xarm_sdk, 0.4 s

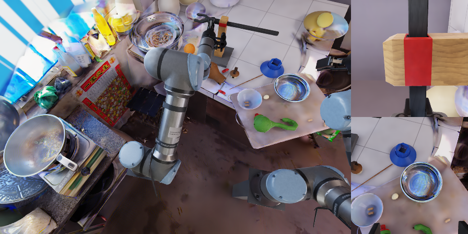R 371 -374 442, 49 -1 -87, -2 -100 0, 88. L 808 68 262, 100 -4 0, 0 0 -100, 17. Camera -108 3 973, 38 19 -91, 21 -97 -11
right.set_servo_cartesian([371.0, -373.6, 442.1, -180.0, -29.6, -0.9])
right.set_gripper_position(850)
left.set_servo_cartesian([808.3, 67.6, 262.0, -89.9, 0.0, -92.4])
left.set_gripper_position(165)

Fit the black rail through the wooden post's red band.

left.set_servo_cartesian([809.7, 73.9, 262.4, -89.9, 0.0, -92.4])
left.set_gripper_position(3)
